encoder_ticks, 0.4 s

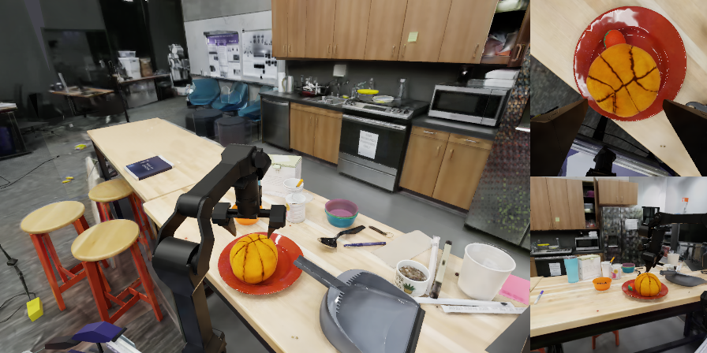R joints 24 89 93 -85 -3 -13, 264 125 151, 13 11 -99, 61 -80 -1, 86. Camera -121 -329 613, 63 64 -44, 70 -71 -4
2319,3058,3106,1082,2018,1898,86

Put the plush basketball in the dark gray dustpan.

2316,3045,2969,1211,2016,1896,86
